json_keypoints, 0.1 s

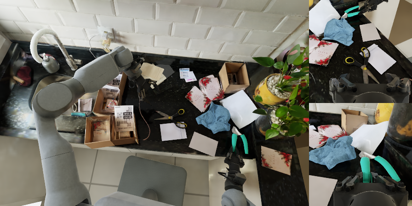R 410 -396 227, 87 -14 -47, -9 -99 12, 20. L 549 81 347, -23 -63 -74, -94 34 0, 88. Camera 173 0 1198, 38 9 -92, 22 -97 0
{"right": {"points": [305.8, -379.8, 284.1, 412.1, -376.4, 225.0, 408.6, -415.7, 229.9]}, "left": {"points": [576.5, 156.1, 435.9, 497.9, 99.1, 346.9, 599.7, 62.0, 346.7]}}

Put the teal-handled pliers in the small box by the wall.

{"right": {"points": [306.5, -378.5, 313.7, 413.3, -388.0, 258.9, 411.1, -407.7, 261.8]}, "left": {"points": [576.5, 156.0, 435.9, 497.4, 99.3, 346.9, 600.2, 61.8, 346.7]}}
